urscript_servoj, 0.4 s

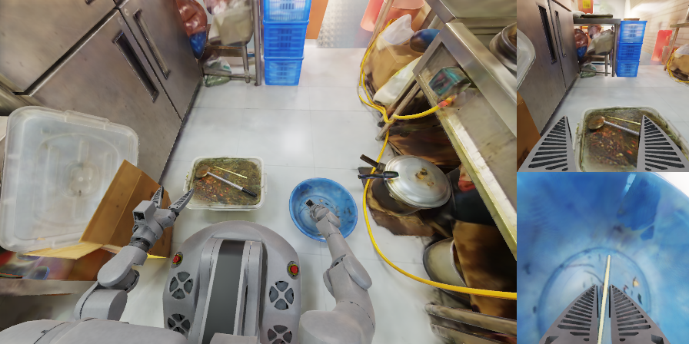R joints -32 -34 -42 -48 1 -20 17, 504 -409 63, 42 -4 -91, 65 -68 33, 19. L joints 108 -1 -6 -164 -4 39 -5, 401 244 528, 92 -3 -40, -3 -100 1, 119. Camera 125 -138 1208, 48 7 -87, 7 -100 -4
servoj([-0.5667, -0.5990, -0.7326, -0.8325, 0.0235, -0.3535, 0.3034]) # right
rq_move(214) # right
servoj([1.8856, -0.0114, -0.1131, -2.8567, -0.0670, 0.6851, -0.0789]) # left
rq_move(3) # left

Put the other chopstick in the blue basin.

servoj([-0.4747, -0.7056, -0.7436, -1.0870, 0.0391, -0.5012, 0.5837]) # right
rq_move(213) # right
